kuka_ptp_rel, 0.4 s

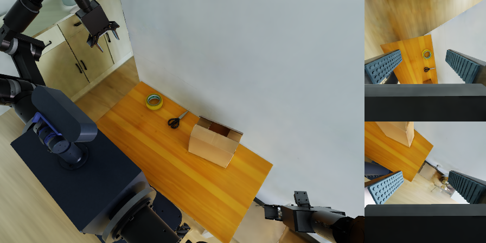R joints 53 0 -106 102 124 -19, 304 -495 525, 30 1 -95, 61 -77 18, 84. L joints -37 22 -91 83 -113 73, 415 460 473, 21 5 -98, 97 -12 20, 84. Camera 33 -323 1171, 38 32 -87, 67 -74 1

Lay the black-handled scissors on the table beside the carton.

L: PTP_REL {A1 9.79, A2 11.07, A3 7.75, A4 3.45, A5 6.46, A6 -21.51}
